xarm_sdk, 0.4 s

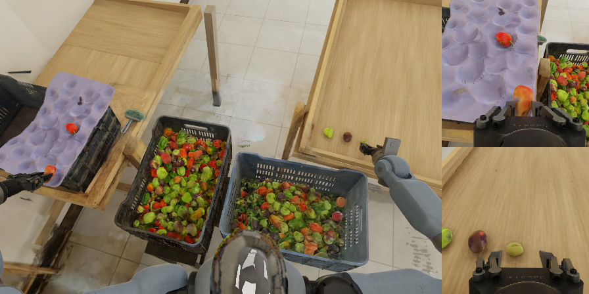R 597 -527 54, 70 -15 -70, -21 -98 0, 59. L 336 673 338, 62 -10 -77, -16 -99 0, 26. Camera -5 1 1161, 47 9 -88, 4 -100 -8
right.set_servo_cartesian([596.6, -526.6, 54.1, 179.8, -45.6, -12.0])
right.set_gripper_position(487)
left.set_servo_cartesian([336.4, 673.2, 337.5, -179.8, -39.2, -9.4])
left.set_gripper_position(213)

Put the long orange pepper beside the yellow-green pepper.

right.set_servo_cartesian([589.1, -522.9, 65.0, 179.9, -45.6, -11.9])
right.set_gripper_position(494)
left.set_servo_cartesian([332.9, 667.1, 347.0, -179.8, -40.8, -9.4])
left.set_gripper_position(155)
